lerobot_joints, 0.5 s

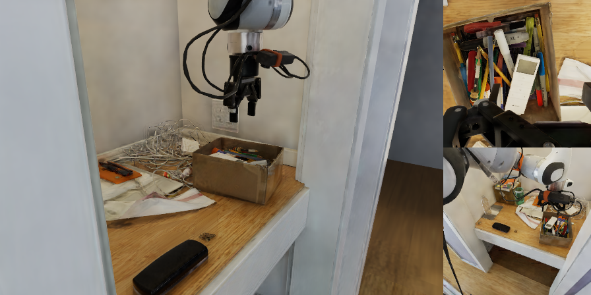R joints -4 31 -18 -88 9 118 -28, 659 -225 220, 0 0 -100, -8 100 0, 88. Camera 202 413 413, 60 -72 -33, -77 -64 0
{"j1.pos": -4.5, "j2.pos": 31.3, "j3.pos": -17.8, "j4.pos": -88.0, "j5.pos": 9.2, "j6.pos": 118.4, "j7.pos": -28.4, "grip.pos": 100}

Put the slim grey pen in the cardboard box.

{"done": true}
